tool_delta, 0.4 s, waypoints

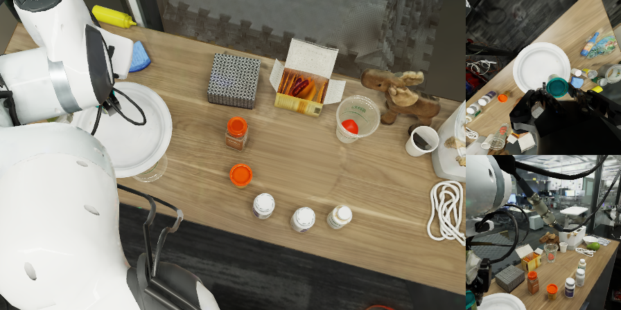R -255 856 384, -4 100 1, -59 -3 81, 51. Camera 1082, 0 96 30, 100 0 0

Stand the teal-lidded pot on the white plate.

R508524537504498503460
